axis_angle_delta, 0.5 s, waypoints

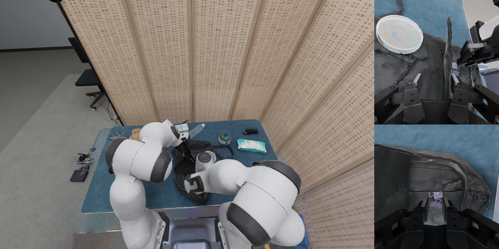R 245 -70 75, 0 0 -100, -100 -3 0, 23. L 373 -1 137, -38 -54 -75, -91 5 42, 44. Camera -114 -11 1091, 64 3 -77, 1 -100 -3

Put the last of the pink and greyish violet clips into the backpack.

right position: 1.8 -2.4 10.1; rotation: 0.00 1.00 -0.06 4.9; gripper: 0.0
left position: 0.0 0.0 0.0; rotation: -0.10 0.99 0.10 0.1; gripper: 4.4
